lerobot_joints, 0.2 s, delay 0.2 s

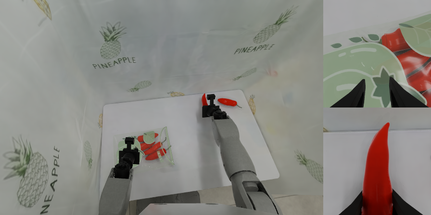R joints -8 -3 1 59 2 -23 7, 646 -229 58, 69 8 -72, 10 -99 -1, 30. L joints -28 5 -3 -98 2 29 0, 373 212 81, 64 -5 -77, -8 -100 0, 31. Torso joints -65. Base. Camera 162 58 964, 47 0 -88, 0 -100 0
{"right_j1.pos": -8.4, "right_j2.pos": -3.1, "right_j3.pos": 0.8, "right_j4.pos": 58.6, "right_j5.pos": 1.7, "right_j6.pos": -22.5, "right_j7.pos": 7.3, "right_grip.pos": 33, "left_j1.pos": -28.4, "left_j2.pos": 4.9, "left_j3.pos": -3.2, "left_j4.pos": -97.7, "left_j5.pos": 2.3, "left_j6.pos": 29.3, "left_j7.pos": 0.3, "left_grip.pos": 34, "t1.pos": -65.0, "forward.pos": 0.0, "left.pos": 0.0, "turn_left.pos": 0.0}

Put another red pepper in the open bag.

{"right_j1.pos": 0.3, "right_j2.pos": -11.2, "right_j3.pos": 9.1, "right_j4.pos": 72.8, "right_j5.pos": 4.2, "right_j6.pos": -24.3, "right_j7.pos": 22.9, "right_grip.pos": 0, "left_j1.pos": -28.2, "left_j2.pos": 5.2, "left_j3.pos": -3.2, "left_j4.pos": -97.8, "left_j5.pos": 2.3, "left_j6.pos": 30.9, "left_j7.pos": 0.7, "left_grip.pos": 34, "t1.pos": -65.0, "forward.pos": 0.0, "left.pos": 0.0, "turn_left.pos": 0.0}
